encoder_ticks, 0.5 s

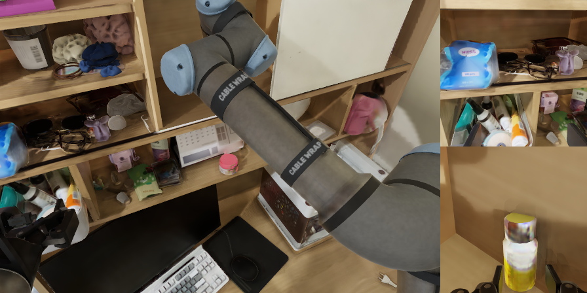R joints -71 -111 -53 -77 61 169, 773 -327 714, 56 -32 -77, -21 84 -50, 48. L joints -80 -56 -128 -14 72 6, 461 169 701, 94 -14 -30, -15 -99 0, 87. Camera 55 19 1109, 68 -32 -66, -43 -90 0
1236,790,1440,1175,2746,3970,48,1142,1406,588,1892,2873,2111,87

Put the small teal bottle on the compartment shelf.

1330,980,1194,1308,2729,3665,48,1142,1406,588,1891,2873,2112,87
